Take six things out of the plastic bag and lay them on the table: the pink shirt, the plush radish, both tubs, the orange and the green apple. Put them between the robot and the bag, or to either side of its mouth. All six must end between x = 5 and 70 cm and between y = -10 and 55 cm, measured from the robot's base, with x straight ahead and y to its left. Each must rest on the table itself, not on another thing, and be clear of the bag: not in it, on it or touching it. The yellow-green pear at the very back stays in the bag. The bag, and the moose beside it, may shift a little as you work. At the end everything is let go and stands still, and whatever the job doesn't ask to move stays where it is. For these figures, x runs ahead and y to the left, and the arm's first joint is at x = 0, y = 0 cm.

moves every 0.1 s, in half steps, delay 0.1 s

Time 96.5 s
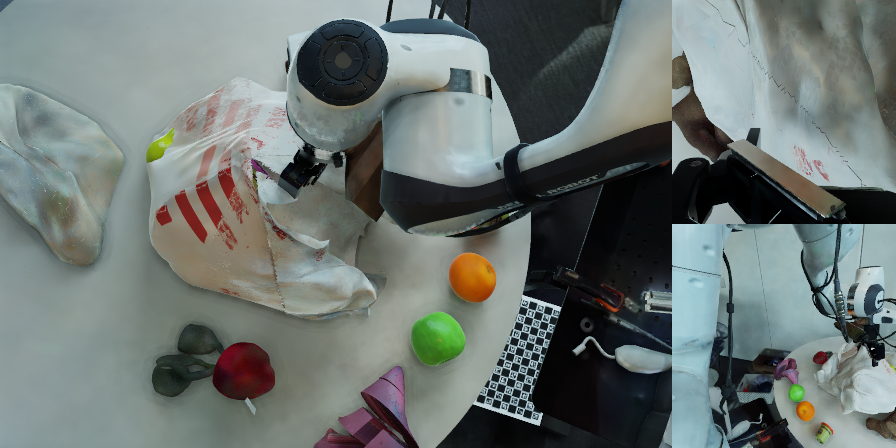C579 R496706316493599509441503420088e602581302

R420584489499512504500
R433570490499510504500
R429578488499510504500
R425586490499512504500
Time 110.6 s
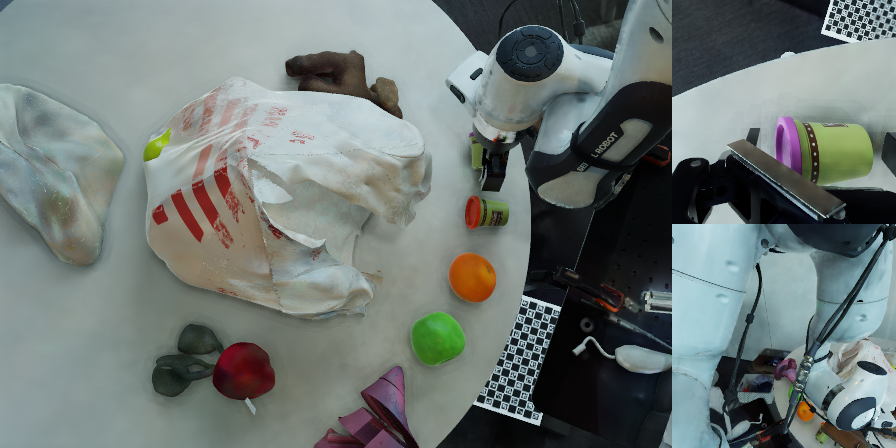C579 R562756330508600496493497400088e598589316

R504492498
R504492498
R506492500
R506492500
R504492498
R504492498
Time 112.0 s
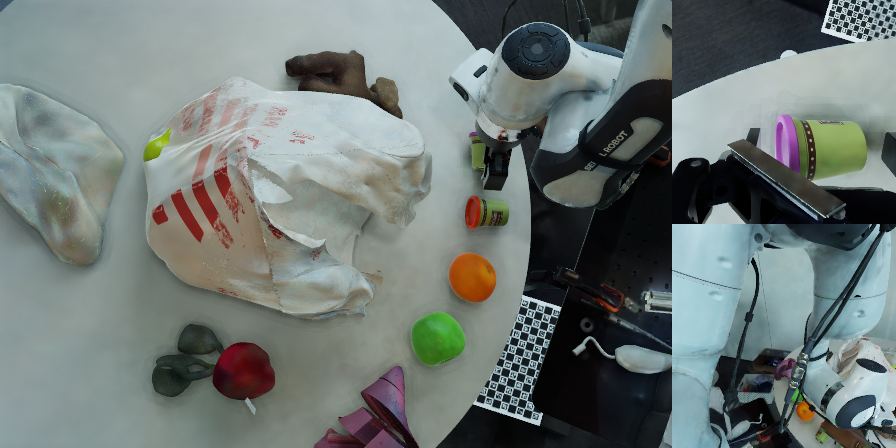C579 R562753330507600497492497400088e600586315

R503418494
R504416493
R505416491
R505416488
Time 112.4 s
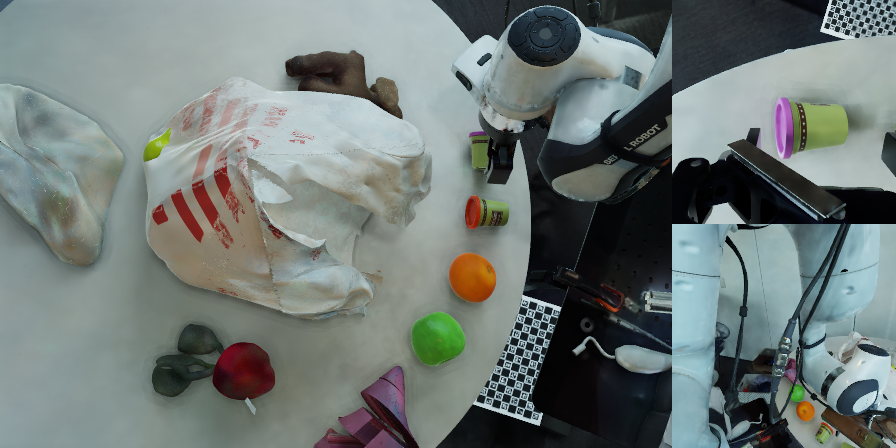C579 R561742330507600497492498400088e609579311

R505418486
R504416487
R502416486
R502414486
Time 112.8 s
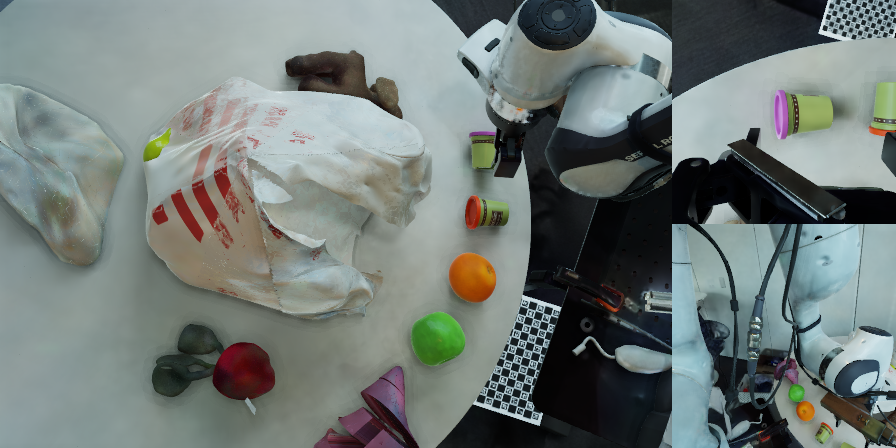C579 R561731330508600498492499400088e619573304

R501422484
R501430484
R501452484
R499472486
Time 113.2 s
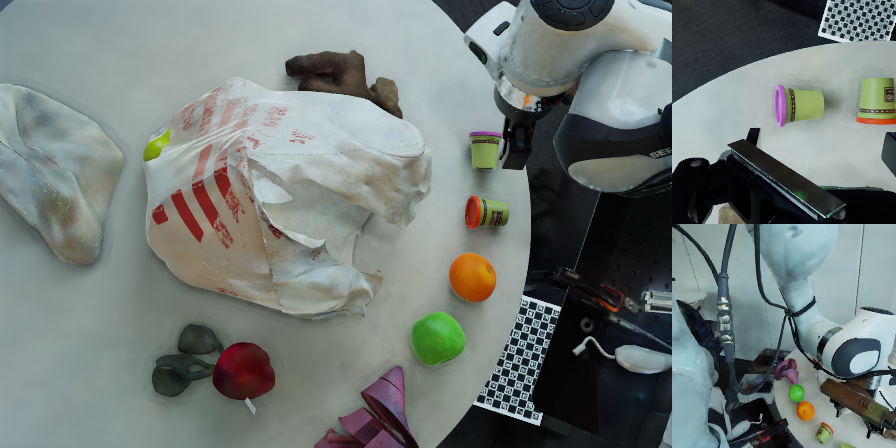C579 R562719330508600499491500400088e628569298

R498488485494498500500
R497496483494498500500
R495500485494498500500
R494498486494498500500
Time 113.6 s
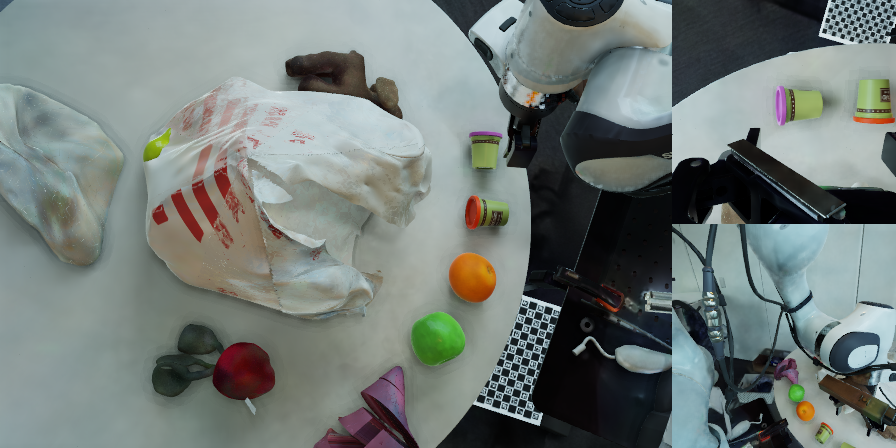C579 R562718330508600499492500400088e630568296

R494498489
R494498492
R494498497
R493498499
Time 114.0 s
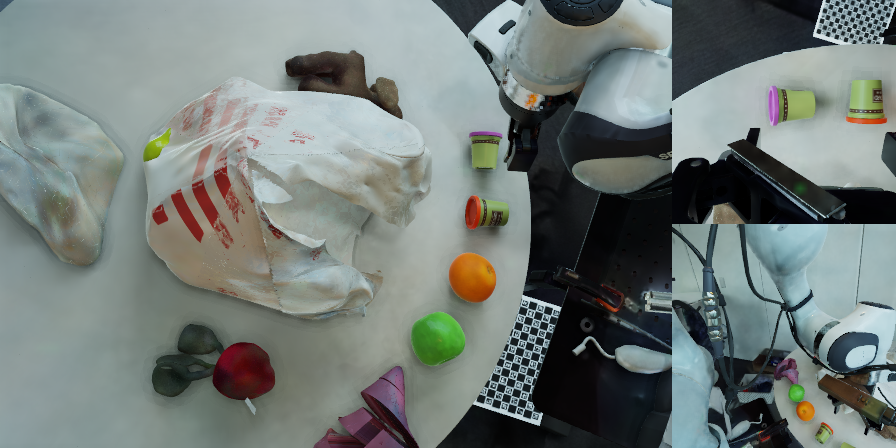C579 R562718328508600497492498400088e630568296

R494498500
R494498500
hold
hold
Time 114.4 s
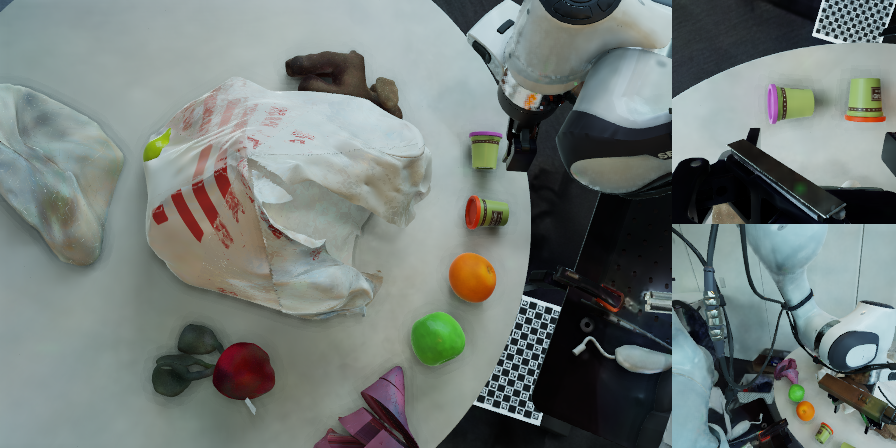C579 R562718328508600497492497400088e630568295

hold
hold
hold
hold
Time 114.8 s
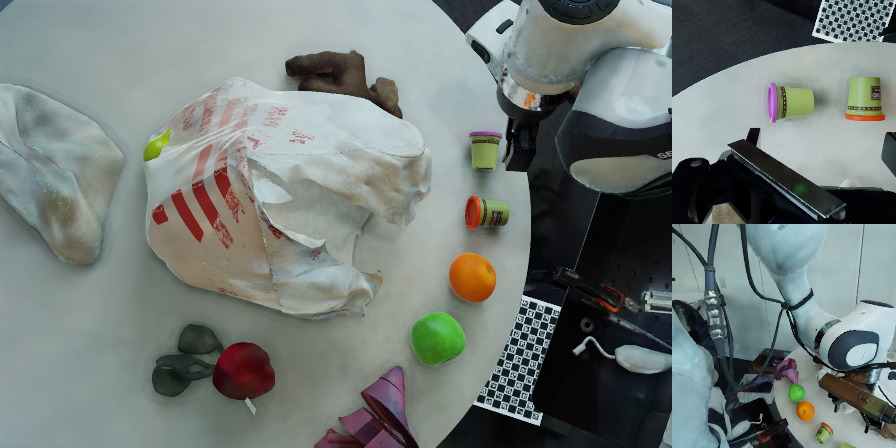C579 R561717328508600497493497400088e630568295

hold
hold
hold
hold
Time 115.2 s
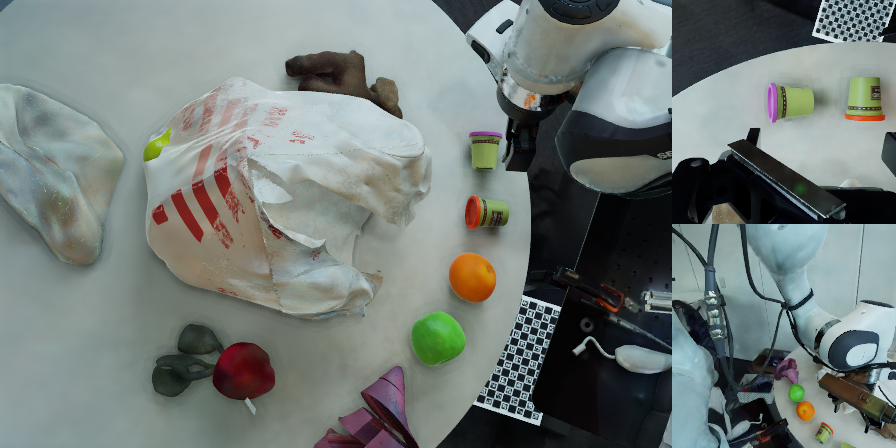C579 R561717328508600497493497400088e630568295

hold
hold
hold
hold
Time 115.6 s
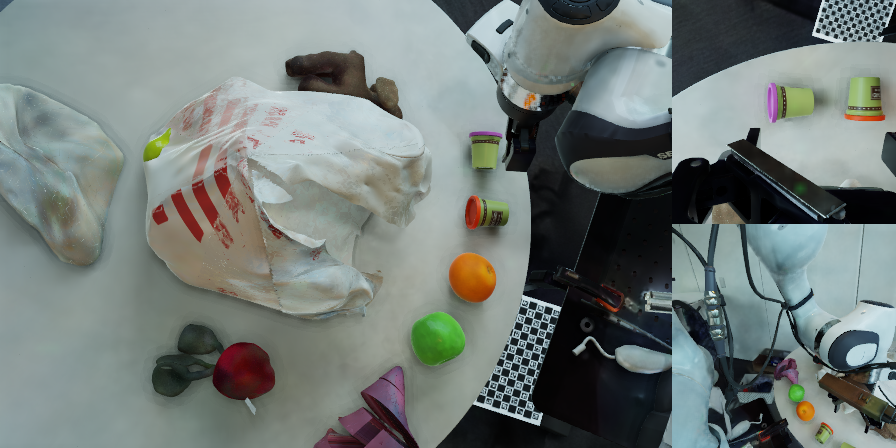C579 R561717328508600497493497400088e630568295

done
